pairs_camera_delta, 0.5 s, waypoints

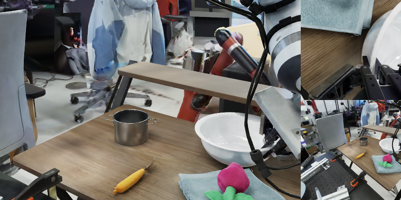R 258 114 828, -29 61 74, -44 -77 46, 11. Camera 459, 0 -93 -36

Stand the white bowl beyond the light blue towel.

position x=+0 y=+0 z=-1 rotation rx=-0.1 ry=+0.4 rz=+0.1 grip=+40
